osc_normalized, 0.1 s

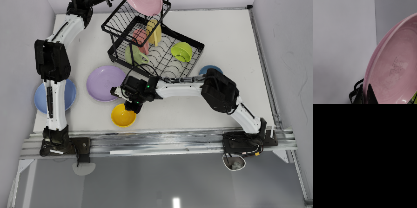R 170 130 44, 5 50 -86, -93 34 14, 24. L 594 124 334, 44 -90 6, -89 -45 -13, 6. Camera -240 3 1009, 40 0 -92, -4 -100 -2

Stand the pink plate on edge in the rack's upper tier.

[0.000, 0.000, 0.000, 0.000, 0.000, 0.000, 0.49, 0.000, 0.000, 0.000, 0.000, 0.000, 0.000, 1.00]
